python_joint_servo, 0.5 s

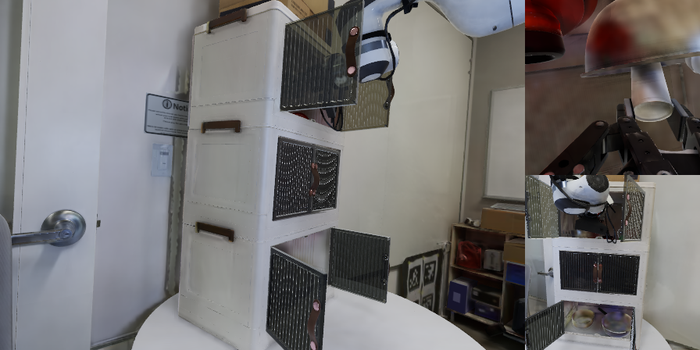R joints -36 31 49 -80 53 156 -72, 854 72 664, 77 58 -28, -55 82 16, 36. Camera 154 571 440, 82 -57 -2, -57 -82 6
arm.servo_j([-0.630, 0.546, 0.853, -1.401, 0.917, 2.714, -1.254])
arm.gripper.move(0.036)

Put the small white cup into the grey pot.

arm.servo_j([-0.818, 0.334, 0.904, -1.537, 0.988, 2.617, -1.316])
arm.gripper.move(0.000)
